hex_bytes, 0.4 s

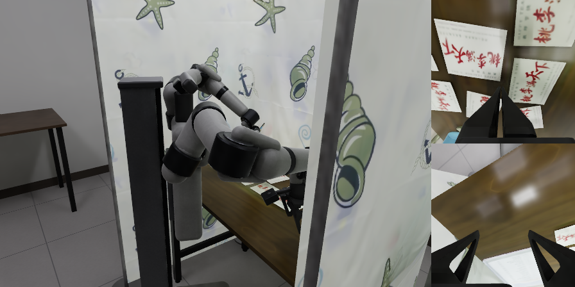R 242 536 782, -1 100 -2, -14 1 99, 89. L 193 584 1257, 7 100 -2, -84 5 -55, 3. Base. Camera 616, 0 34 94, 100 0 0

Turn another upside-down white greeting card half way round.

80080080080080080002E7DB81A8667F57EF7E7FA8800800800
